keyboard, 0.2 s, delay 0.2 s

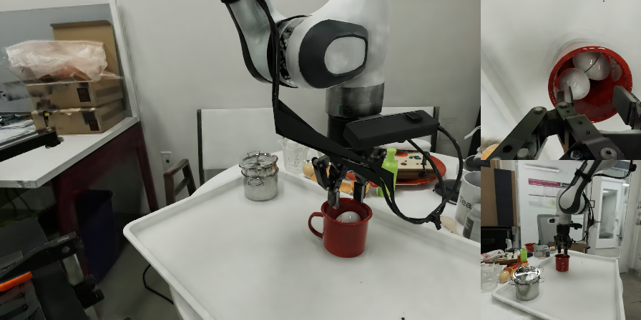R 172 315 517, 0 100 1, -96 0 -28, 45. Camera 423, -3 39 92, 100 7 0

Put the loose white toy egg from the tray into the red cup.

> r17 z40
